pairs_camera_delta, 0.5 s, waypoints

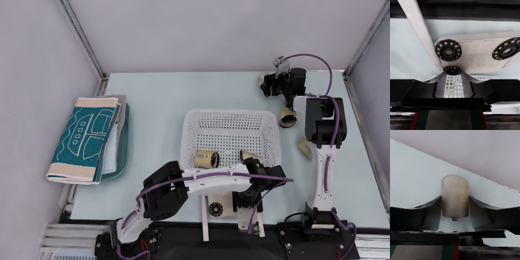R 329 -207 1198, -37 -53 76, 91 -38 18, 64. L 171 215 932, 6 52 85, -100 1 6, 40. Camera 959, -6 -53 -84

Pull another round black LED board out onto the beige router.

R: position x=+1 y=+0 z=-1 rotation rx=-0.4 ry=-0.3 rz=+0.2 grip=+19 | L: position x=-1 y=+1 z=-1 rotation rx=-0.1 ry=-0.3 rz=+0.2 grip=+12
